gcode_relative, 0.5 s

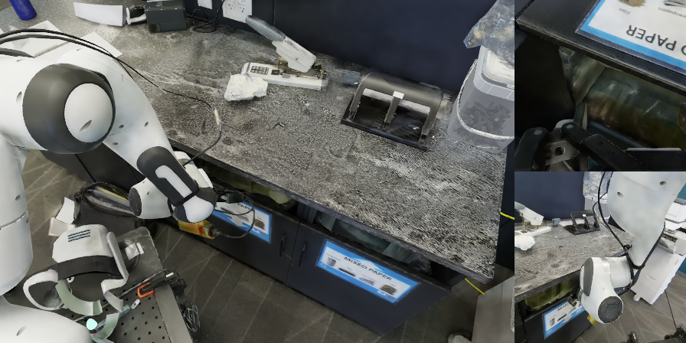R 471 305 -111, 78 13 -62, -49 74 -46, 85. Camera 281 -221 758, 27 53 -81, 89 -46 0

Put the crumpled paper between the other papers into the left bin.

G91 G1 X-14.4 Y-10.6 Z9.4 A-1.2 B3.2 C0.1 S84.3
